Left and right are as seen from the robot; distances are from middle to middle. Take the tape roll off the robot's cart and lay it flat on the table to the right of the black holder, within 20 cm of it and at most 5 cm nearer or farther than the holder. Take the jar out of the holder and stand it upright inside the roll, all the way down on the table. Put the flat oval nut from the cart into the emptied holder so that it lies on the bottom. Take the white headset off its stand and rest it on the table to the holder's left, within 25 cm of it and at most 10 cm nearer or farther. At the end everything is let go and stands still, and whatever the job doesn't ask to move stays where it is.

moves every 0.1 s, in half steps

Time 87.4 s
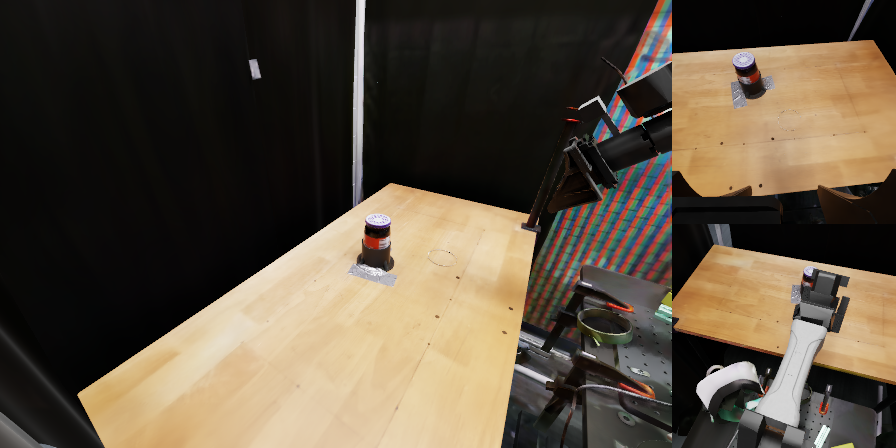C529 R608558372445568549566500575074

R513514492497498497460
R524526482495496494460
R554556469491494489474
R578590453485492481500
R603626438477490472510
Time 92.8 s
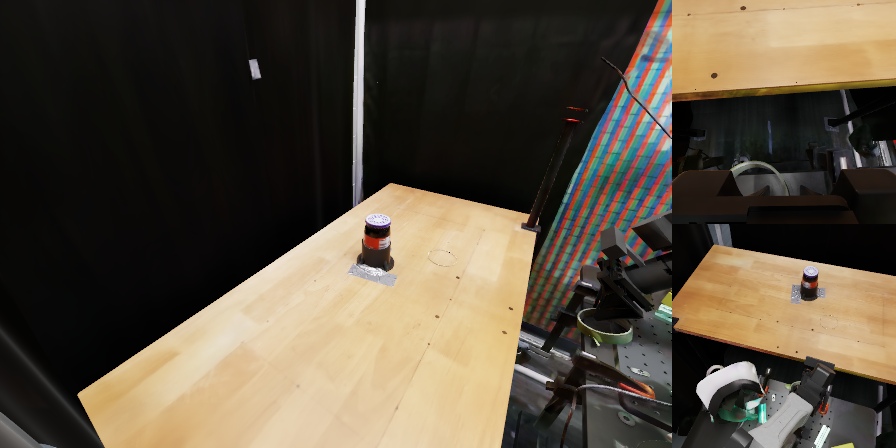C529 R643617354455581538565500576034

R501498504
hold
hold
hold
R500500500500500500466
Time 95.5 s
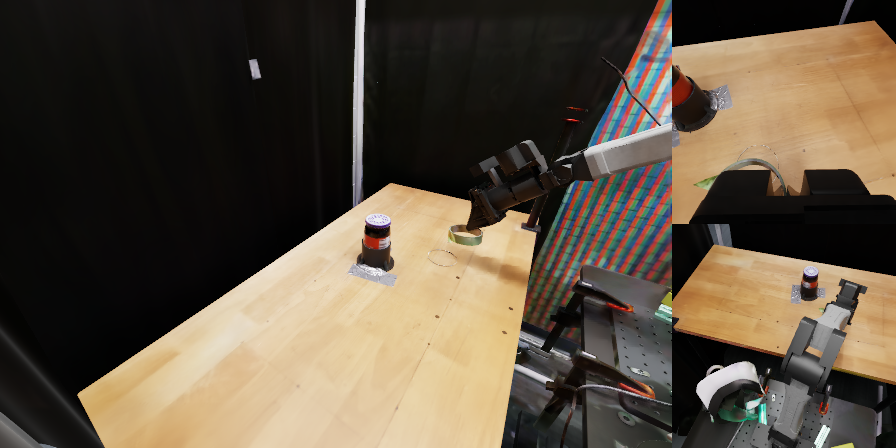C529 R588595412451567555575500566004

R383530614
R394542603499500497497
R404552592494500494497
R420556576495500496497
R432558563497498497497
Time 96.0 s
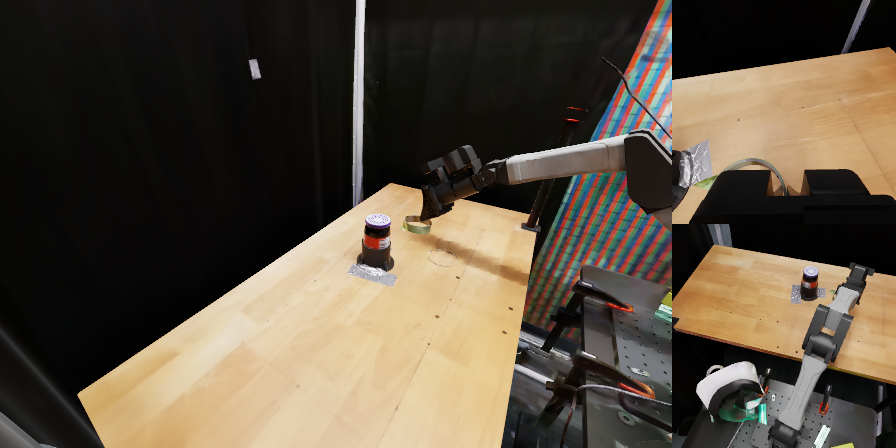C529 R566602437448562559575500566004

R455560536497498497497
R468560523499498497497
R486558504495498496497
R490552497495498496497
R490532497
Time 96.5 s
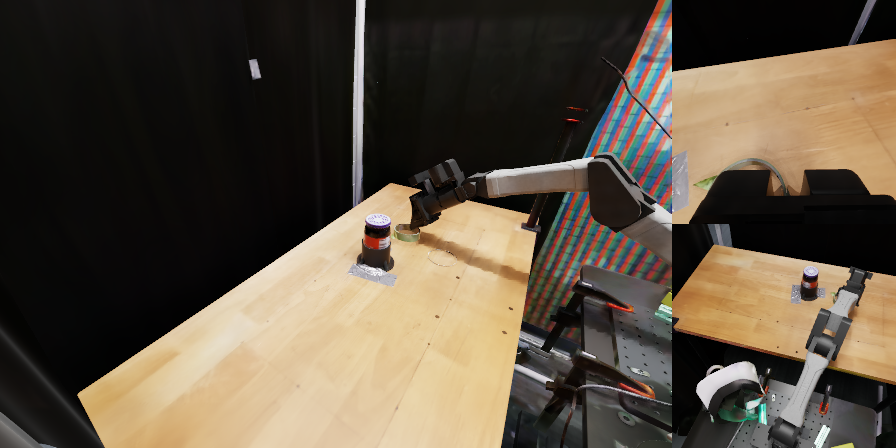C529 R562612441449564558575500566004

R490514499
R487504500
R487500500
R487500500
R487502500
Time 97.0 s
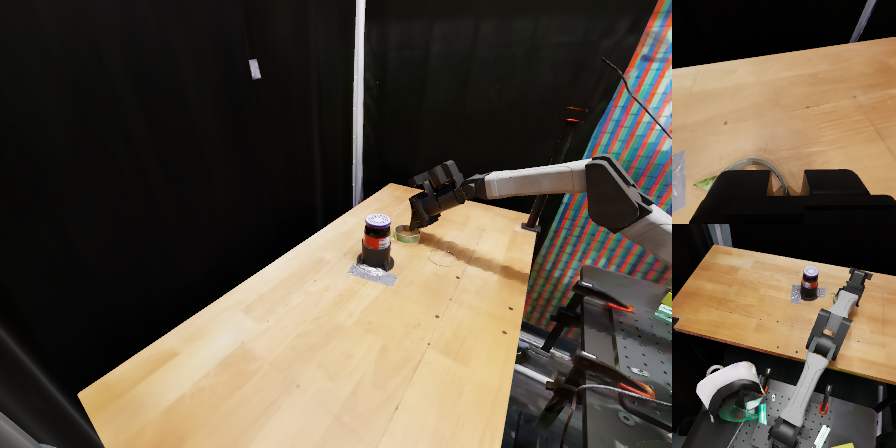C529 R562613441449564558575500566004

R490504497
R494506494
R497508495
R499506497
hold
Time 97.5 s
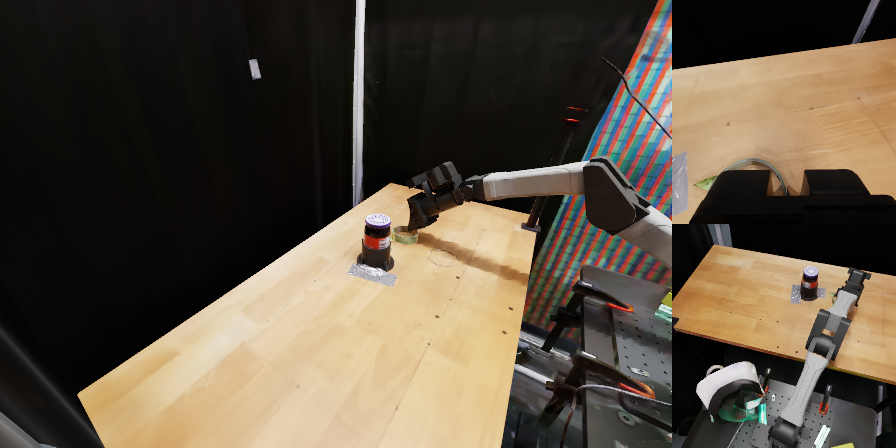C529 R560614441449564558575500566004

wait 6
R504500499
hold
hold
R503498499499502497540
R504498499501502498540
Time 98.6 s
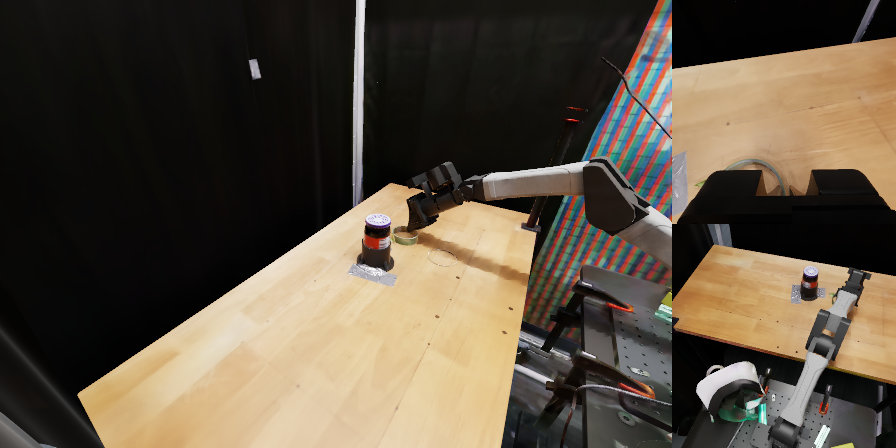C529 R560614441449564557575500566021

R505482497500500500540
R506470495500500500540
R503430499503500503524
R499388502508500507513
R493348487517498514500
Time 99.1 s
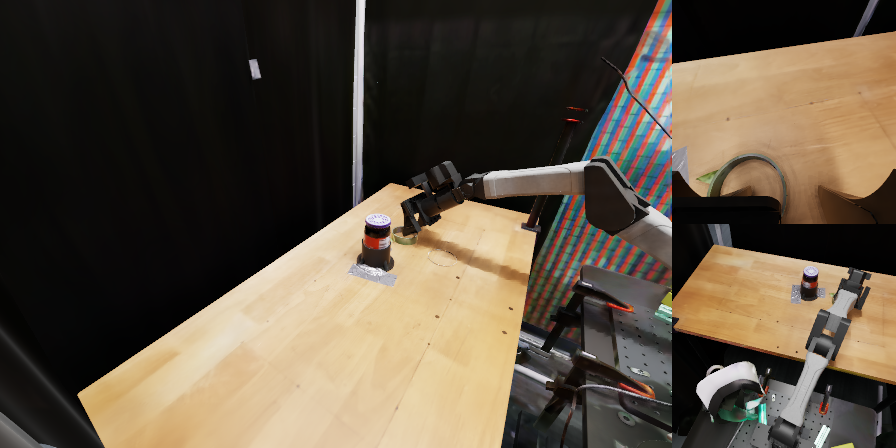C529 R561613440450566556575500566075

R487316473523494520500
R490314430523488522500
R484330397523484522500
R468368362521476521500
R452398347519472521500
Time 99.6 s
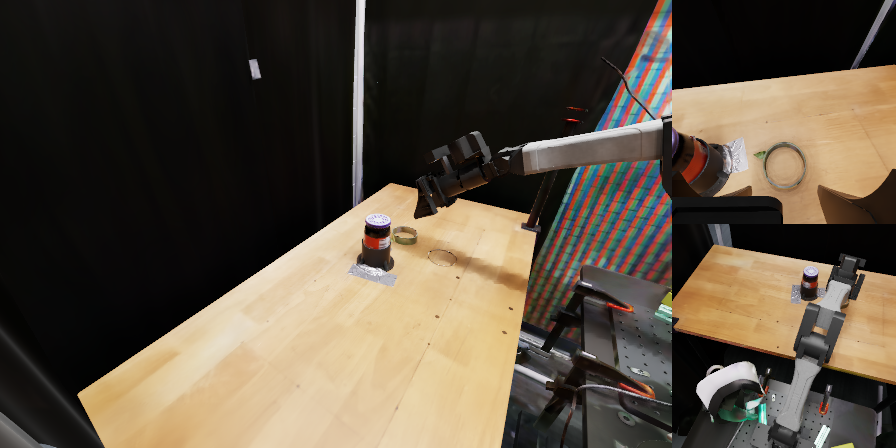C529 R562589421442559556569500572074

R437426353517472520500
R433440366517472520500
R443446394515478519500
R458450414514482517500
R472450441512488516500
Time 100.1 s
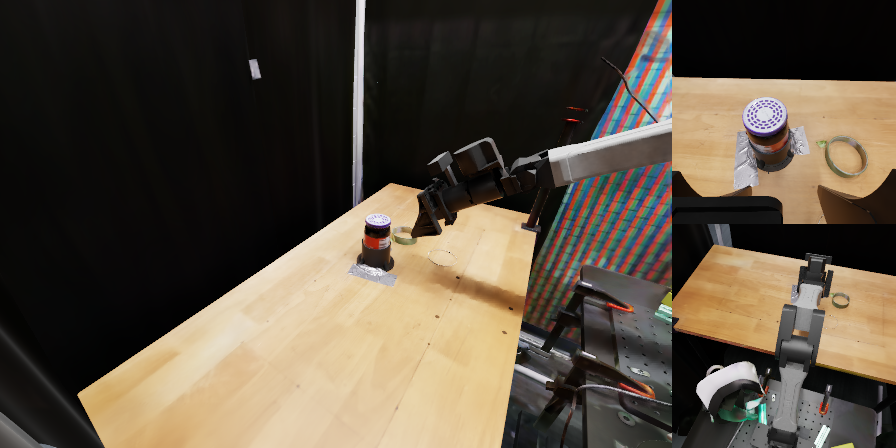C529 R551586395431556545555500583074

R482452457510490514500
R490452478508494513500
R495456490508498513500
R497458495509498511500
R499458497507498511500
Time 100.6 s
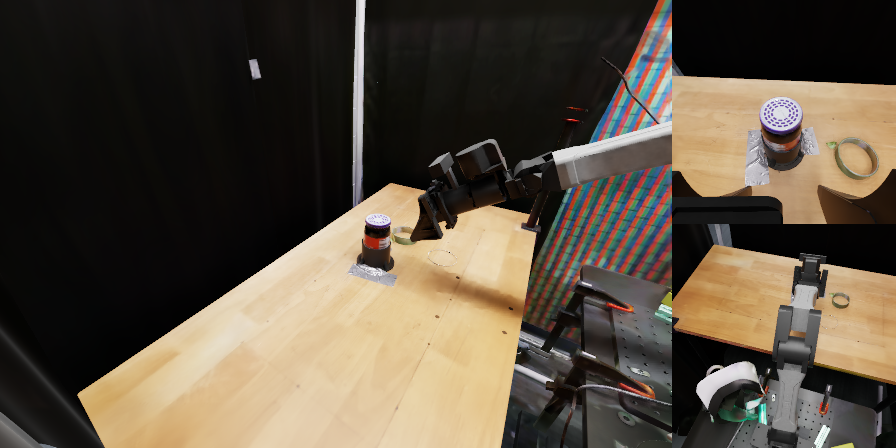C529 R549586391429555544553500585074

R497456497507498511500
R499456497507498511500
R499460497507500511500
R496472499506500508500
R496490499
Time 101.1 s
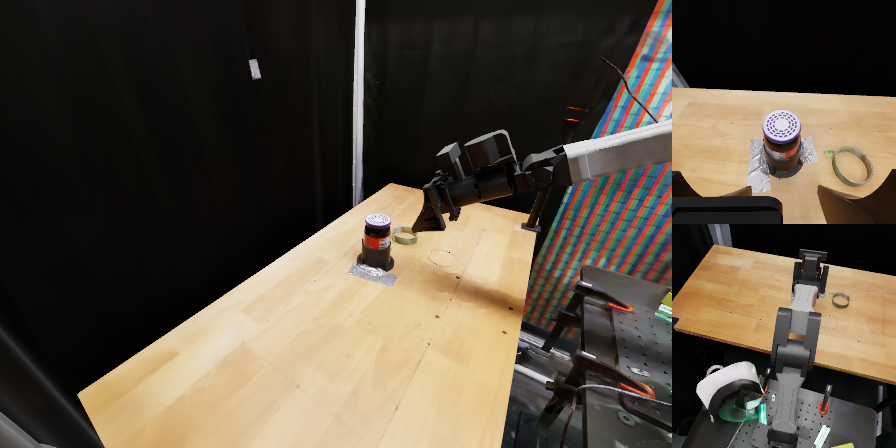C529 R549579391426549546553500585074

R499508497
R501514498
R503514499
R502510501
R502510501
R502510501
R502510501
R502508501
R502508501
R485492508505500510500
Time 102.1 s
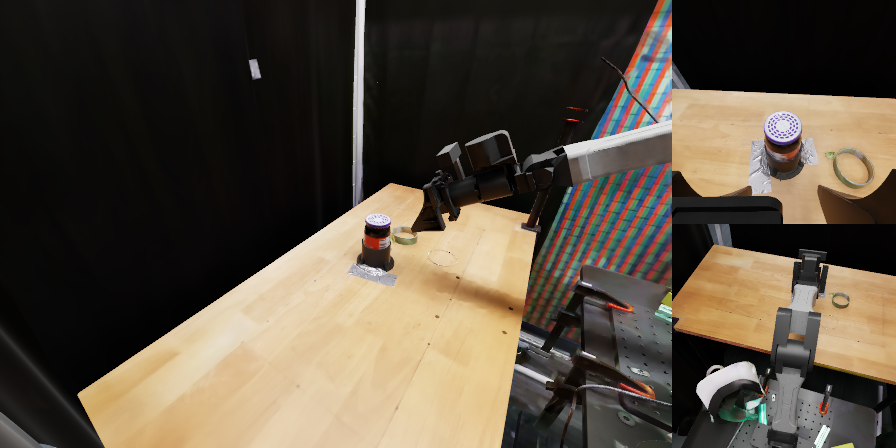C529 R549579391425548546553500585074

R471476518514500521500
R456470526521500534500
R446466531526500544500
R441476534529500547500
R441490534529500547500
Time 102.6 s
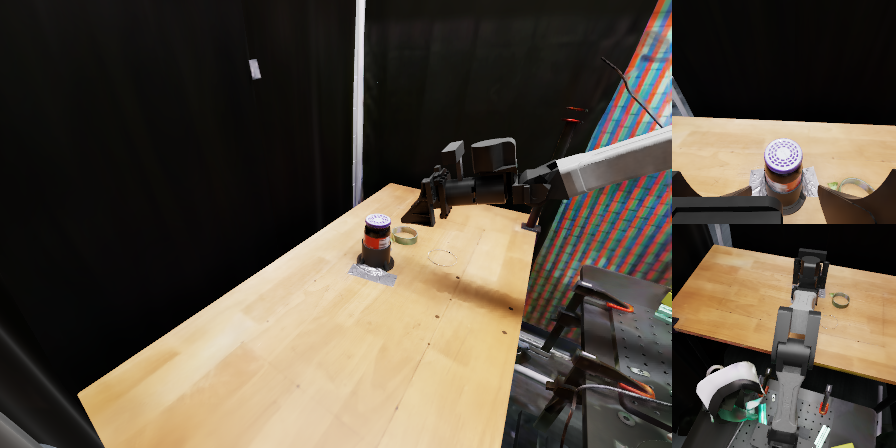C529 R542575395418527550552501585074

R446512531525500541500
R452522527524500539500
R447538529516500528500
R442550532513500519500
R434550538506500508500
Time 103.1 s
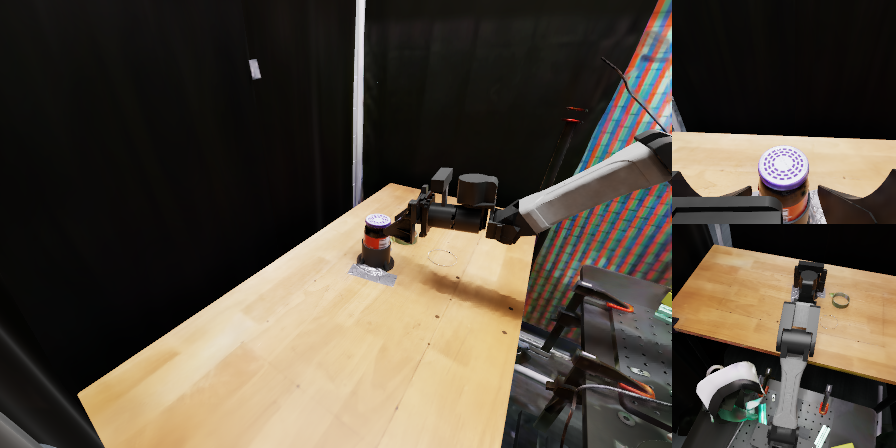C529 R533587400415511552552501585074

R429536541503500505500
R436514539504500508500
R446514531505500506500
R462530522
R469546518
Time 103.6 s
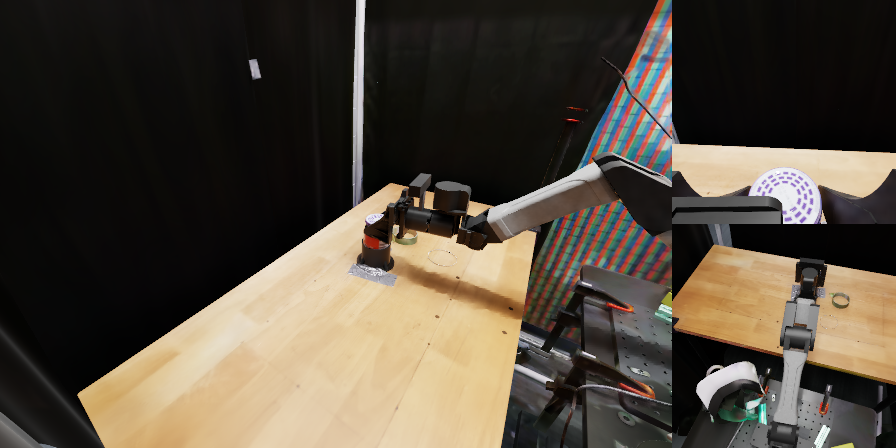C529 R523589407415504552552501585074

R480542511
R487530507
R492520504
R492516504
R492516504
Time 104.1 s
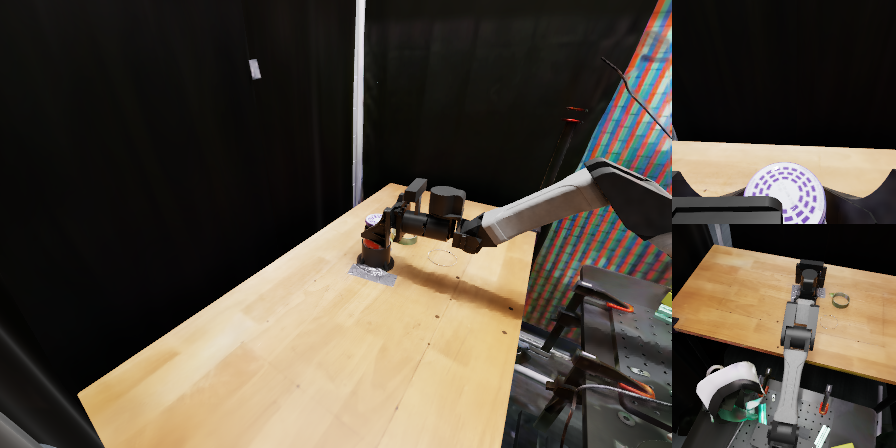C529 R522592407415505552552501585074

R492514504
R495516503
R498518499
R500518500
R500510500
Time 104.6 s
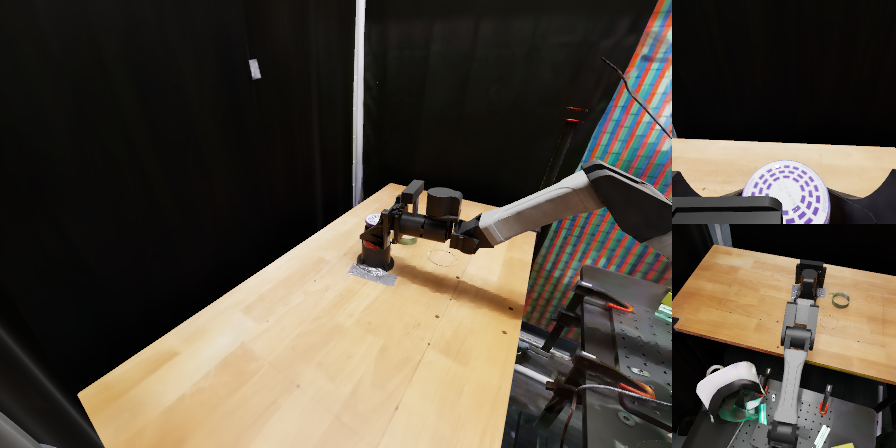C529 R521594408415507552552501585074

hold
R499494502
R499492502
R499494502
R500494500
R500496500
R500496500
R500496500
R500496500
R500494500
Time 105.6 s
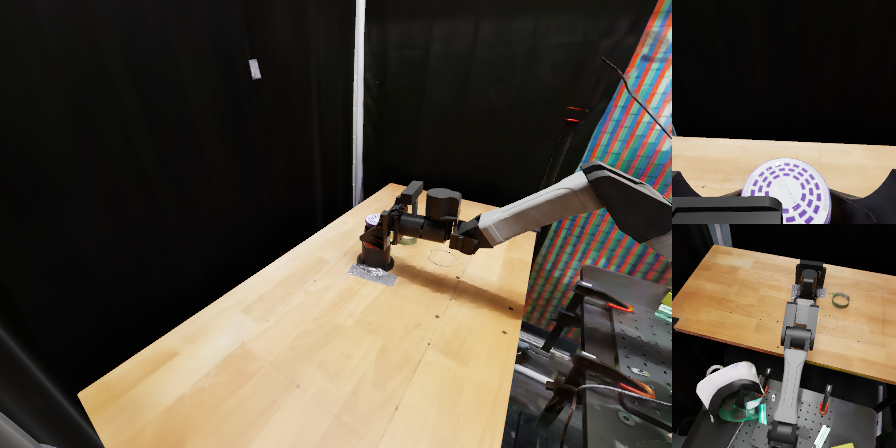C529 R521595408415508552552500585074

R500496500501500503460
R500496500501500503460
R499496502501500503460
R501496503501500503460
R501496503501500503460
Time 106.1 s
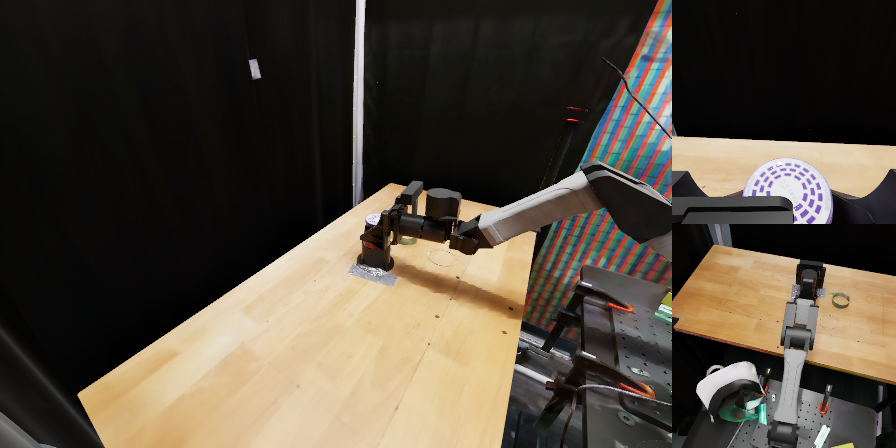C529 R521595408415508552552500585067

R499490502498500499490
R499484502497500497490
R499472502
R497458503
R497438503497500495490
R499420504
R499396502
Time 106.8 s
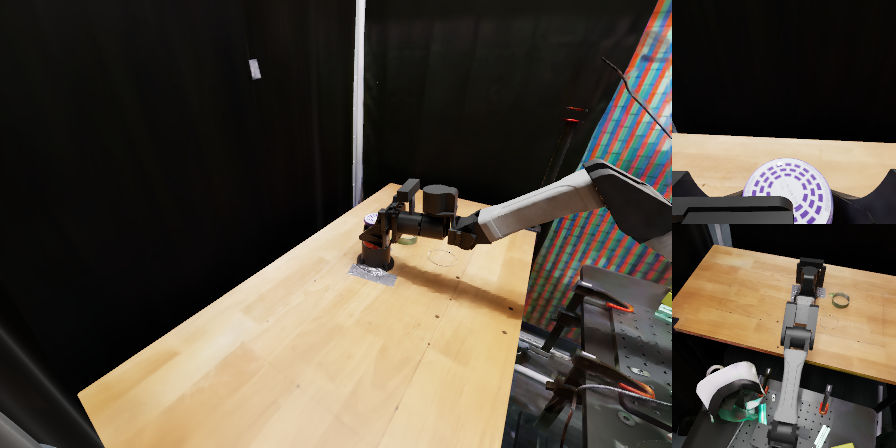C529 R520595408415513552552500585067

R502372501
R502348501503500505490
R499324502507500513490
R497306503511500520490
R494288505516500528490
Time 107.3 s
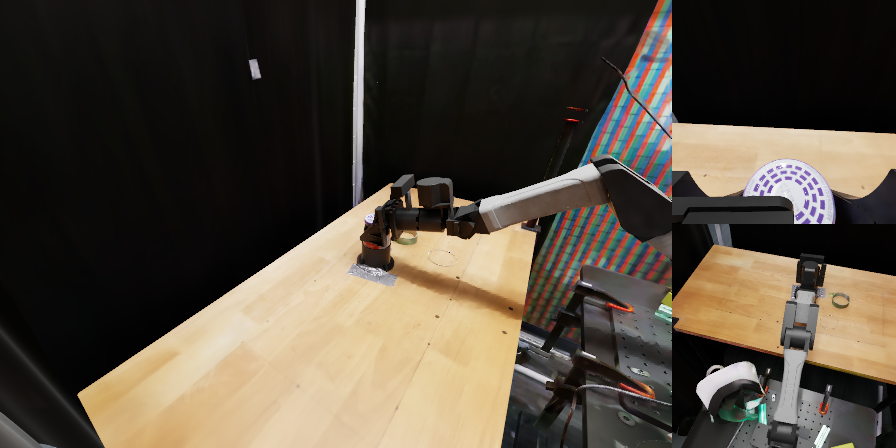C529 R521595408417524551552500585067

R494288506517500533490
R494288506519500533490
R494290506520500536490
R492292506520500536490
R492292506520500536490
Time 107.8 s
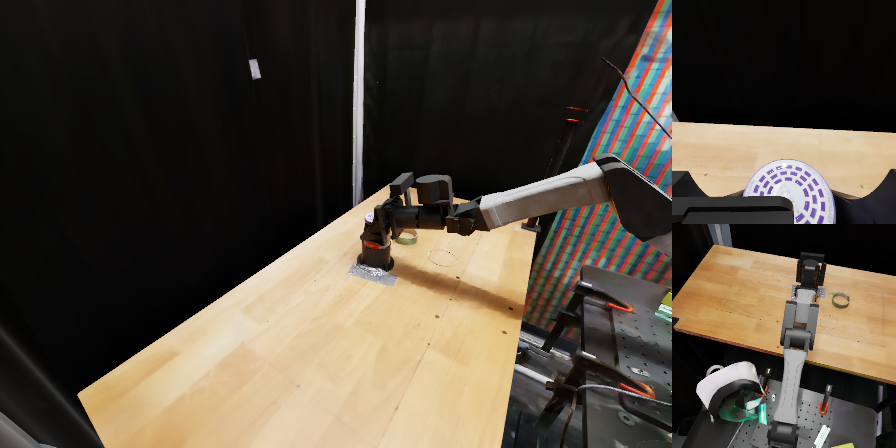C529 R521595407417525551552500585067

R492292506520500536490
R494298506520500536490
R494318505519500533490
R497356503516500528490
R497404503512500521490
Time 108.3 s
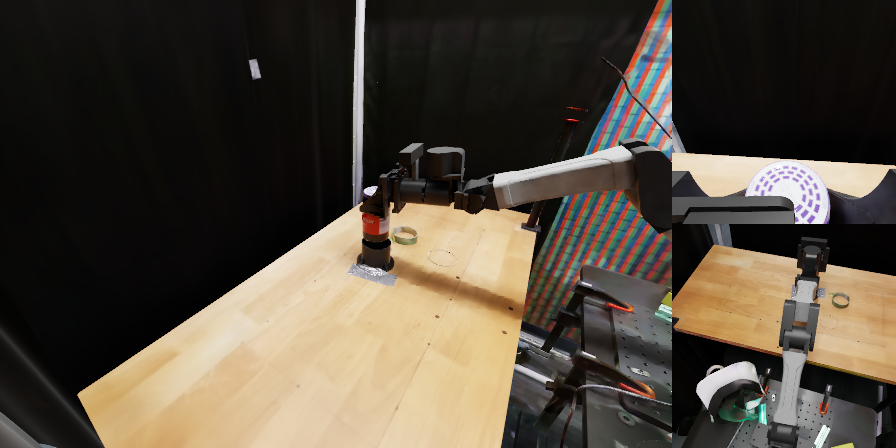C529 R519568408415508552552500585063

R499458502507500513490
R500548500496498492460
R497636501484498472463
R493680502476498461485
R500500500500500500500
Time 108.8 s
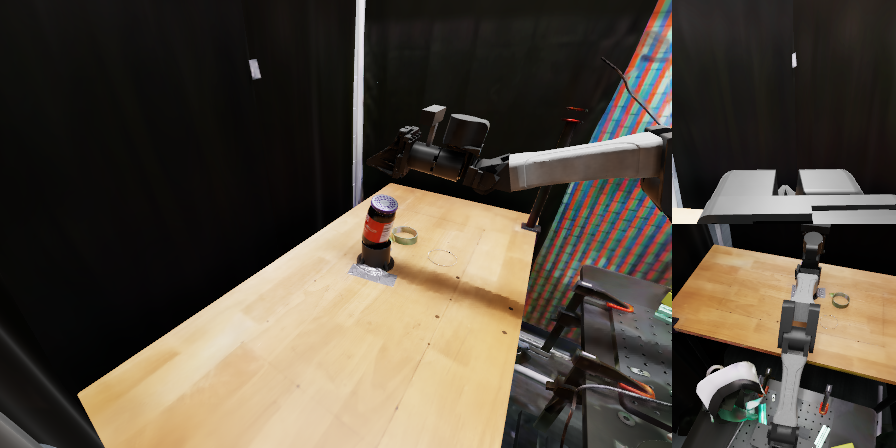C529 R519546408416487552552501585000

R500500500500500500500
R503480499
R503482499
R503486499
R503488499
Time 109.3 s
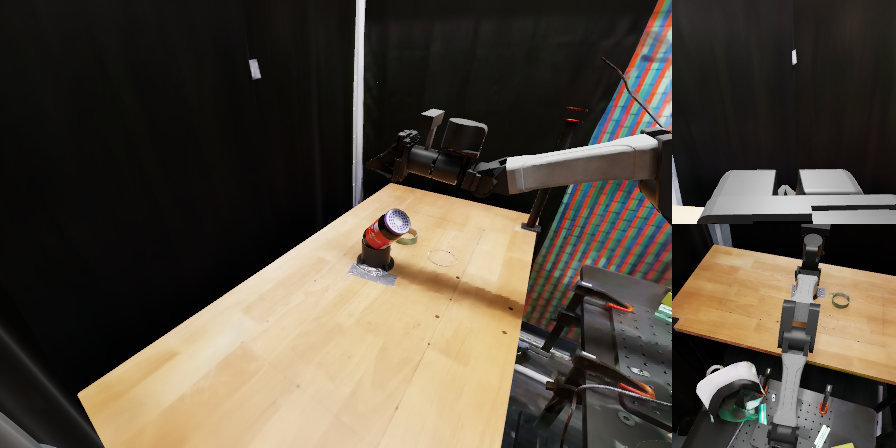C529 R519548409416487552552501585000

R503488499
R505490497
R513494493502500492500
R526502485505498485500
R541512475507496477500
R557516463511494470500
R568518450513490464500
R579526441517488459500
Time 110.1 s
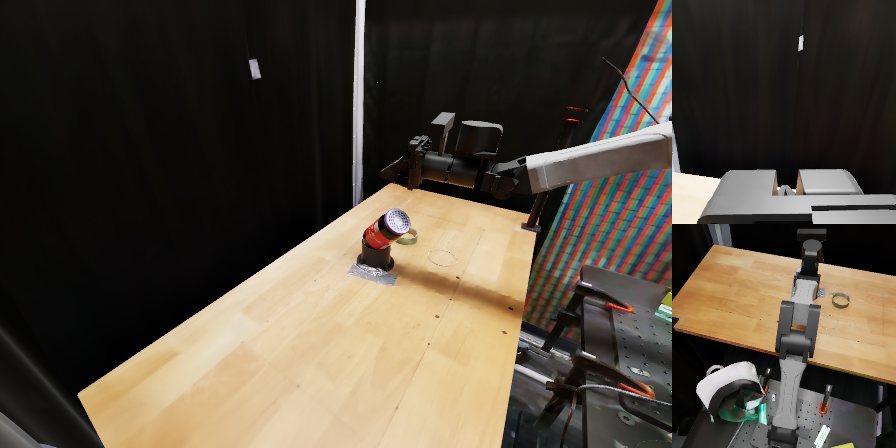C529 R528553404414498551551489586000

R587538435516486455500
R595554431517484453500
R597566430515482452500
R597574430512480454500
R592574432511480457500
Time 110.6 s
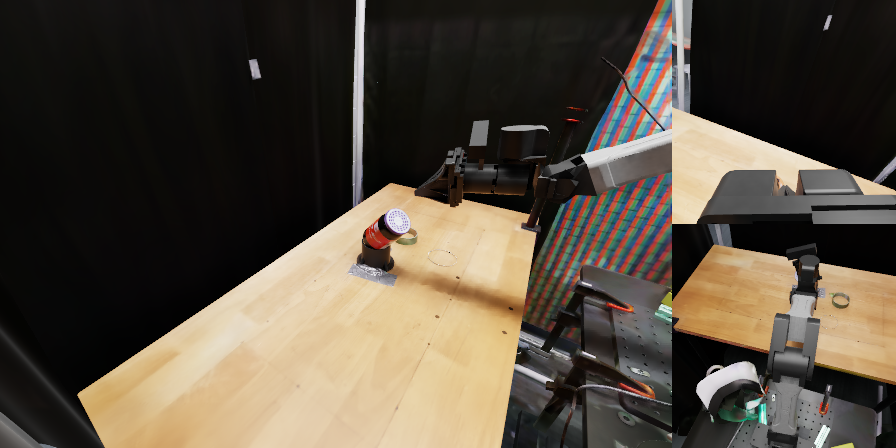C529 R546560393412513545540471587000

R582568440509482463500
R567556447508484469500
R545542462505486476500
R527528475501490484500
R516520482500492487500
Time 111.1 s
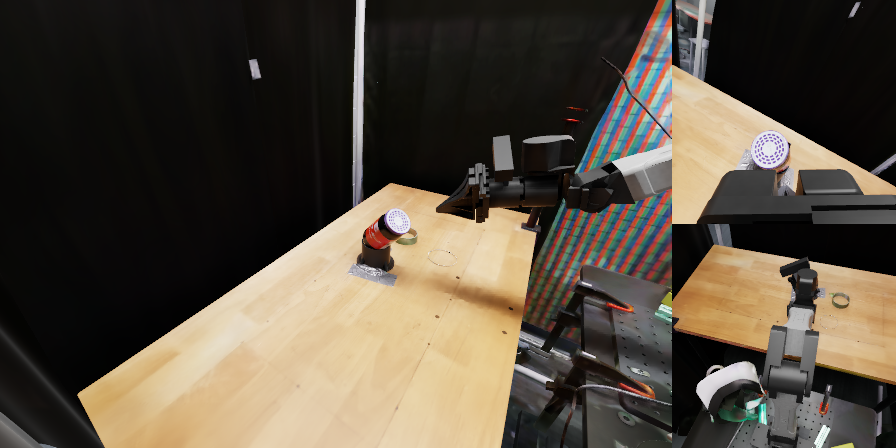C529 R557568385411522540530460587000

R512518483497494489500
R511518485495494490500
R513518485495496490500
R513518485495496490500
R510516487496496492500
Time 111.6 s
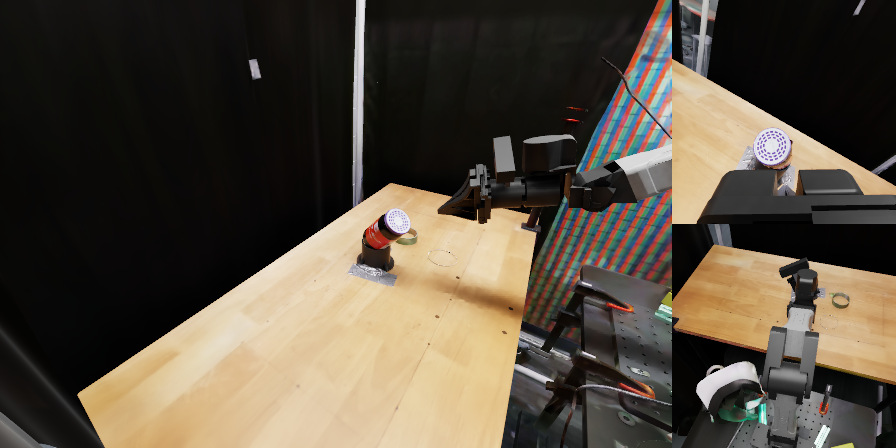C529 R558568384411525539527460587000

R507514492495498494500
R504512495
R501506498
hold
hold
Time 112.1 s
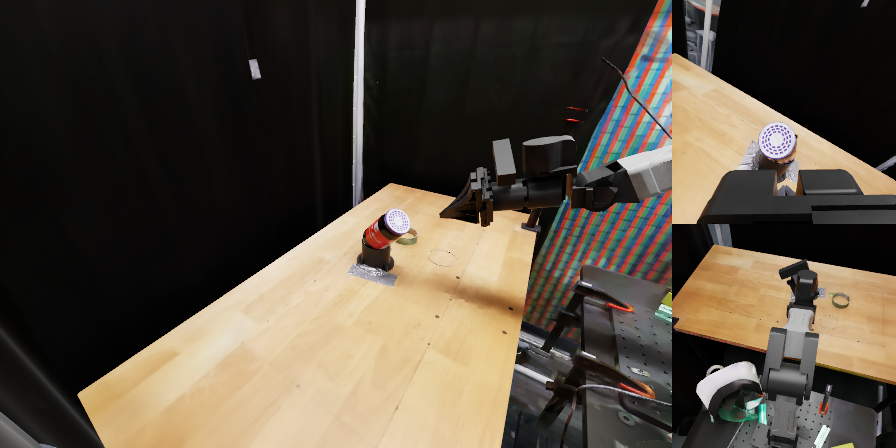C529 R559570383412528538525460588000

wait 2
R490486505505500510540
R481474509511500520540
R471474512514500528540
R466478515517500533540
R462494515515500532527
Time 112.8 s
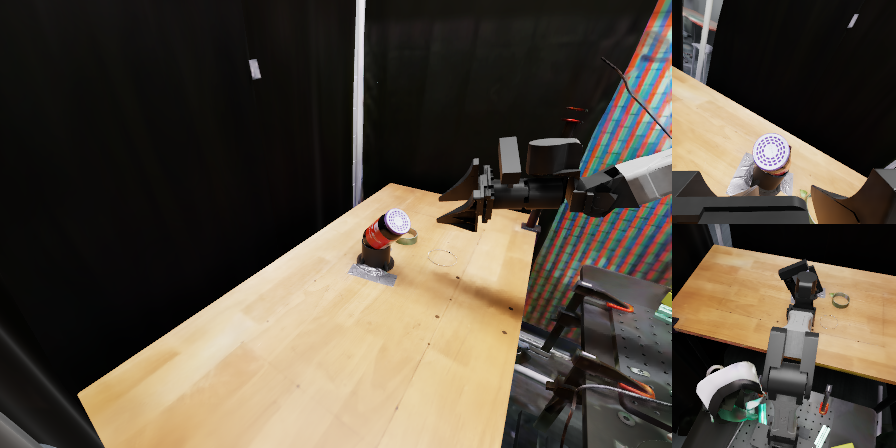C529 R557567385410517539529458586067

R460512515512500529515
R461522511510500528500
R462520509510500528500
R462514507509500530500
R462510507511500533500
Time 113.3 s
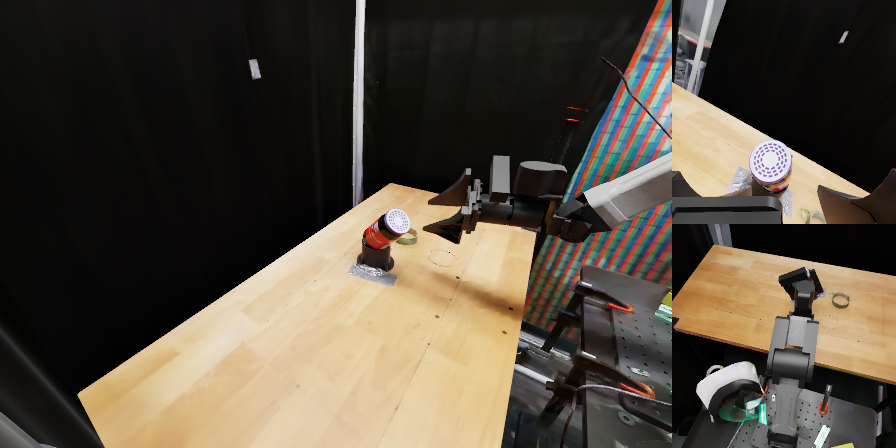C529 R551572387408503539534457583074

R465514506511500533500
R467518506509500530500
R469524505508500528500
R469524505507502525500
R471524506502502520500
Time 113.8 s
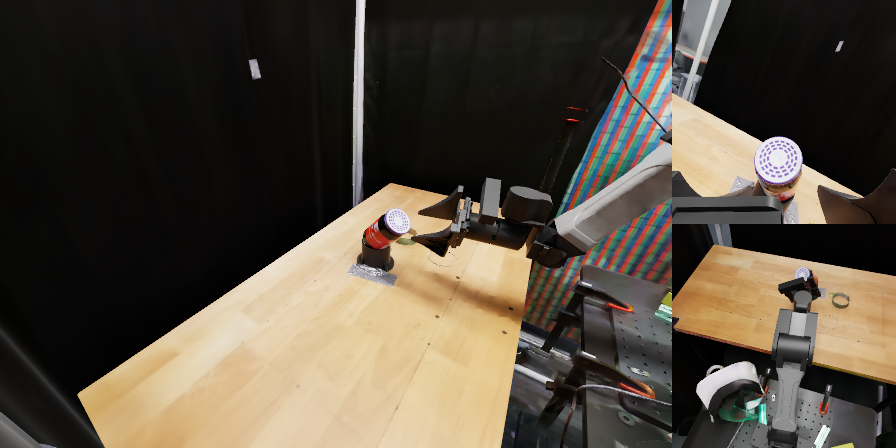C529 R547580388408493538537457582074

R471522506502502513500
R477504507502502513500
R481490507502502513500
R486486506502502513500
R486488506500502513500
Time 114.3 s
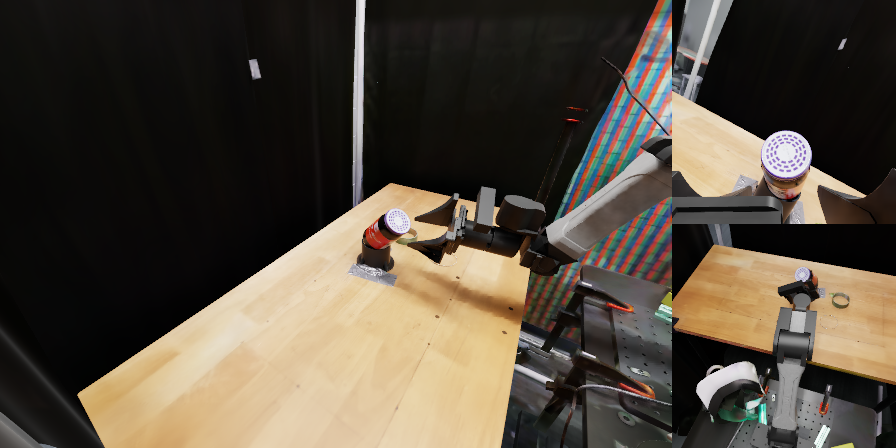C529 R545583388408492538538457582074

R486490506501502511500
R486492506501502511500
R488496505500502508500
R495500503
hold
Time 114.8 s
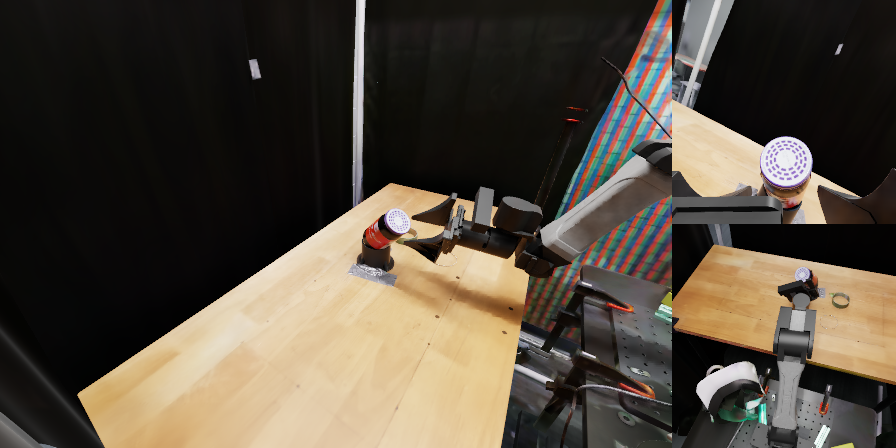C529 R543582388408488538539459582074

hold
R501500504
hold
R500504500
R500504500
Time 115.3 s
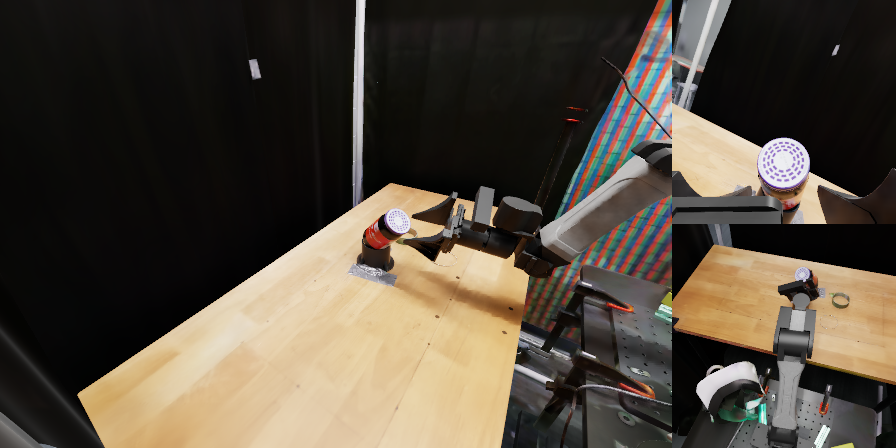C529 R543581388409487539541459582074

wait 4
R487510507499500496500
R475516513498500493500
R465516518498500493500
R463520518496500492500
R467524517497500491500
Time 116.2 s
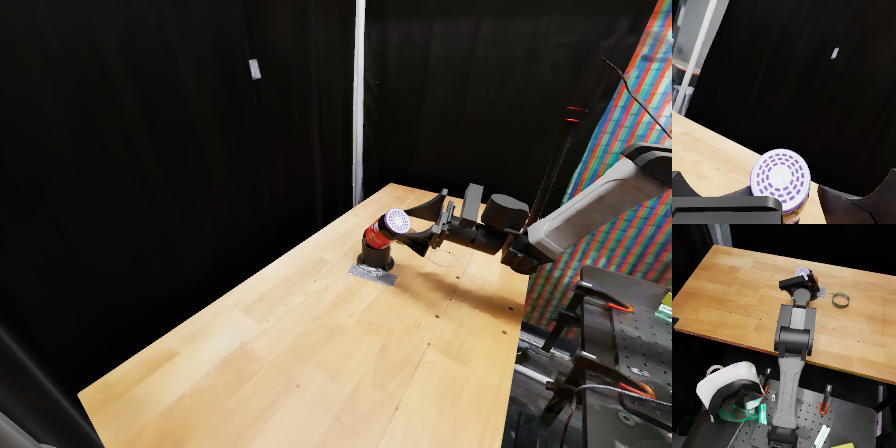C529 R537580391409484538542459581074

R471528514497500491500
R474528515497500491500
R474526517497502491500
R476524518497502491500
R474524517497502491500
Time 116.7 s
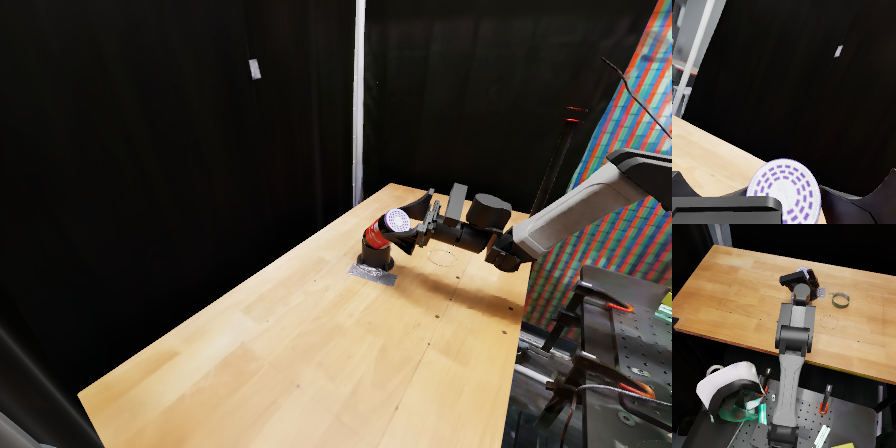C529 R531580394409484538541459581074

R476520516497500491500
R476516516498500493500
R486518510498500493500
R493518508498502493500
R501520504497502491500
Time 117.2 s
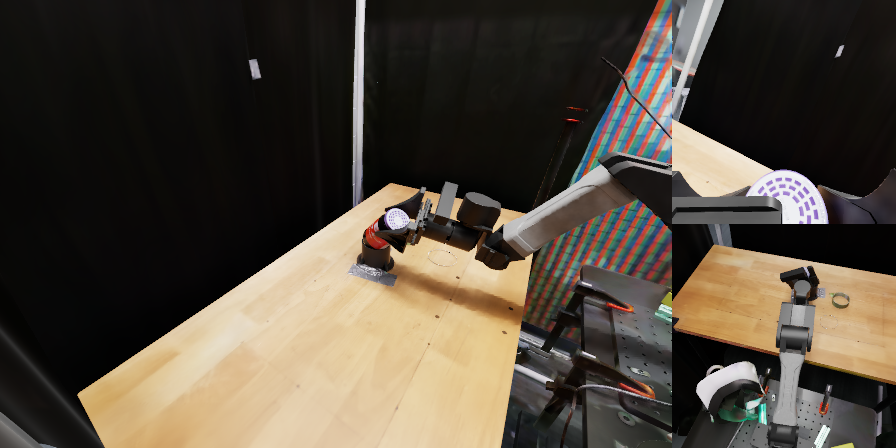C529 R528580396409483538542459581074

R501520504497502491500
R501520504499502491500
R501518504499500491500
R501514503498500493500
R501510503
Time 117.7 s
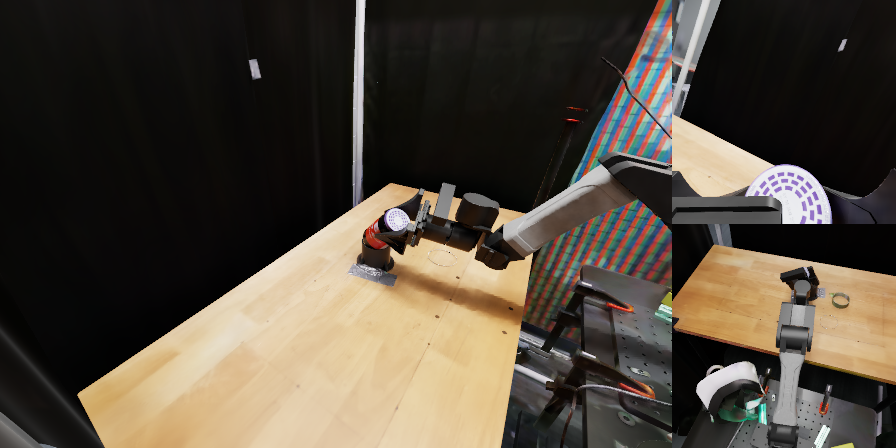C529 R528582396409487539541459582074

R501506503
hold
hold
R499496502
R500496500
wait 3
R501498498502500501460
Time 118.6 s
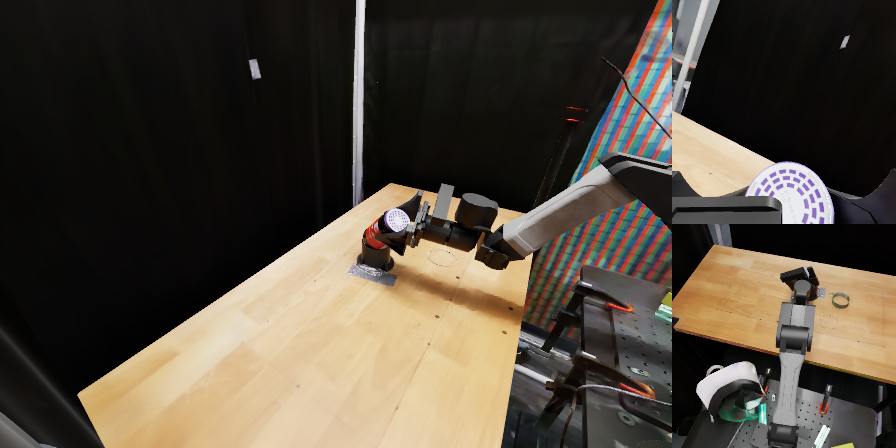C529 R528583396409488539540459582071

R500498500502500501460
R500498500499500502460
R500498500499500502460
R501498498499500502460
R500490500499500497490
R500484500497500495490
R500470500497500495490
R500454500495500494490
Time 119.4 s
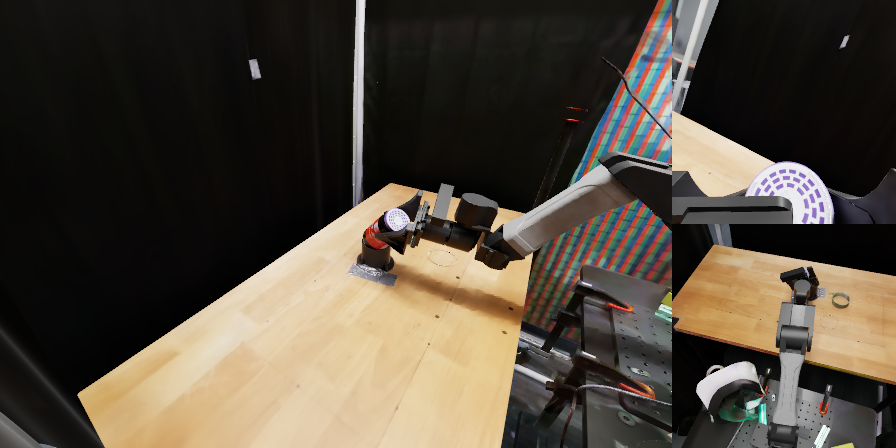C529 R528583396409489539540459582068

R500430500495500494490
R501406498
R503386499503500505490
R503364499508500513490
R504364499511500520490
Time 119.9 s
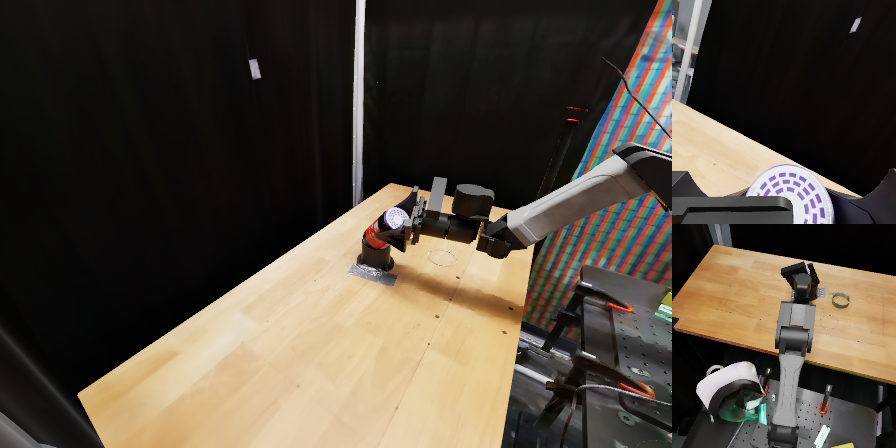C529 R528583397408499540537459584068

R503366499512500523490
R503364499513500525490
R503364499513500525490
R503364499513500525490
R503364497513500525490
R503366499513500525490
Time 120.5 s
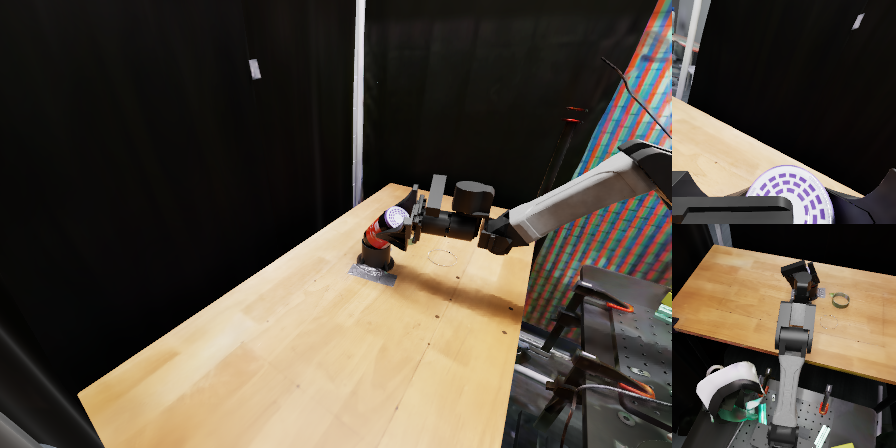C529 R528583396408501540536460584068

R500370500515500526490
R500380500514500528490
R498402499512500523490
R497434501509500518490
R497464501507500513490
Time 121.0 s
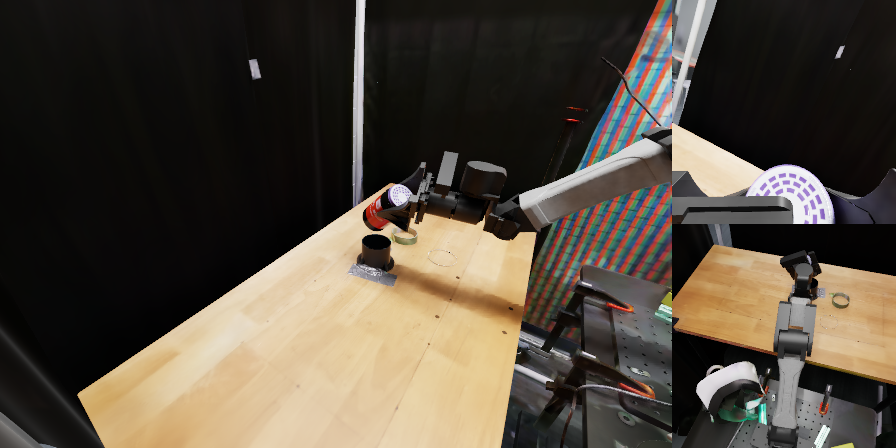C529 R528567396409491539540459582068

R499490502504500508490
R500504500
R500510500
R500512500
R500516500
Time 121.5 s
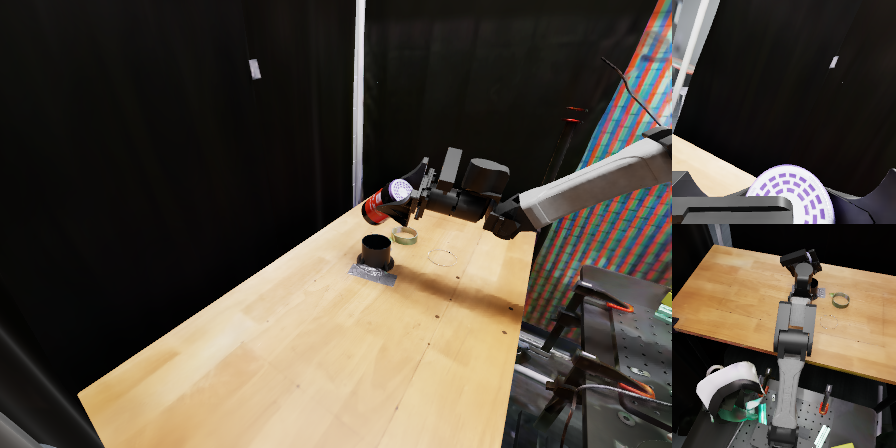C529 R527564397409486539541459581068

R500518500
R500520500
R498520499
R500520500
R500520500
R510538516484506491490
R520556531469512486490
R540570559452522481490
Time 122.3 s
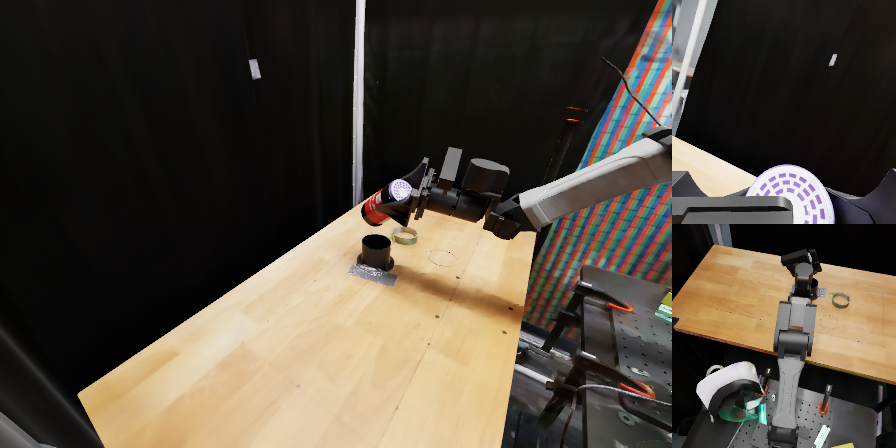C529 R527564396409487539541462583068

R561580586439530475490
R581566611432540475490
R588538622434544477490
R581506617443542487490
R572492606452538493490
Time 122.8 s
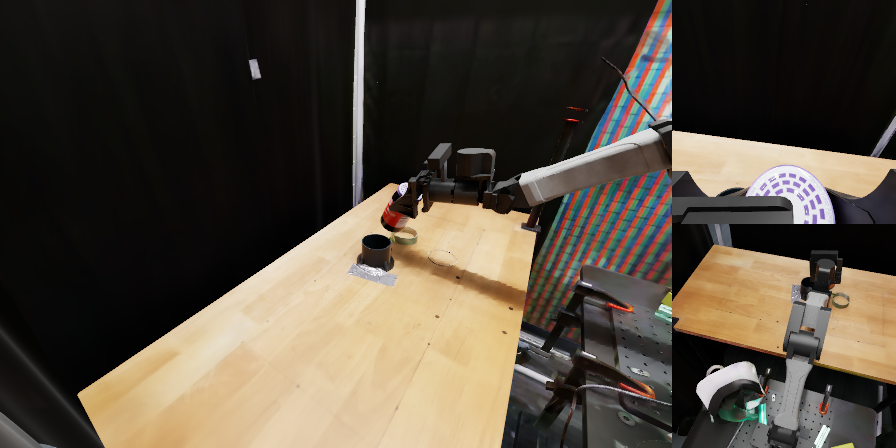C529 R540576416419514557555485582068

R557506587461530496490
R548534576464524495490
R538570560468518490490
R532604552469514486490
R527614536472510483490
